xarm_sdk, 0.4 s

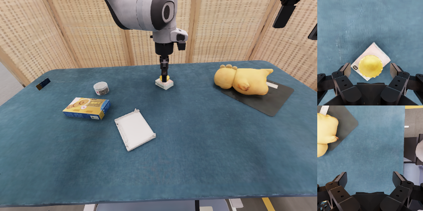R 328 -247 292, -2 1 -100, -100 2 2, 85. L 587 -3 54, 1 0 -100, -100 -1 -1, 75. Camera 54 -6 356, 73 5 -68, 3 -100 -4
right.set_servo_cartesian([328.5, -247.3, 292.2, 178.6, 0.6, -91.1])
right.set_gripper_position(850)
left.set_servo_cartesian([586.8, -3.2, 53.8, -179.5, 0.2, -89.3])
left.set_gripper_position(750)

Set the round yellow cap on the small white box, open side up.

left.set_servo_cartesian([586.1, -3.2, 141.6, -180.0, 0.2, -89.3])
left.set_gripper_position(850)
